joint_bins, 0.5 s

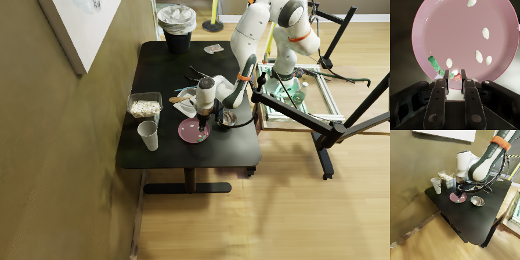R joints 40 33 -3 -122 -3 156 43, 460 338 64, 3 -2 -100, -8 -100 2, 20. Camera 464 1075 1037, 3 -60 -80, -100 -5 0

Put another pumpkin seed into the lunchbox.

129 136 127 132 129 131 132 59
